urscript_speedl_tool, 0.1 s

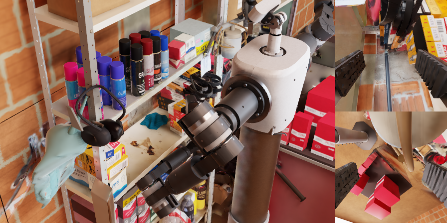R 385 876 1986, 2 100 -1, -8 1 100, 80. L 94 1133 1720, -13 11 99, 2 99 -11, 63. Camera 1360, 0 57 82, 100 0 0

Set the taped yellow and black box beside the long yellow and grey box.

speedl(in_tool([0.000, 0.000, 0.000, 0.00, 0.00, 0.00]), a=5) # right
rq_move(0) # right
speedl(in_tool([-0.004, 0.168, -0.007, 0.33, -0.02, 0.00]), a=5) # left
rq_move(95) # left
